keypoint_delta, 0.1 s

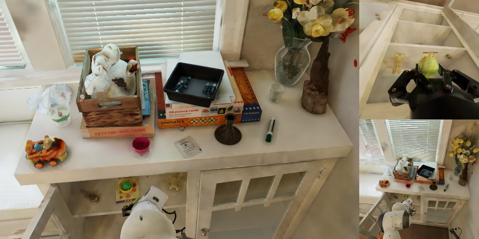R -141 1014 565, -17 77 62, -97 -2 -24, 62. Camera 1170, 0 71 71, 100 0 0

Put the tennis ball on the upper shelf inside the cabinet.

R510530500471499489547503510
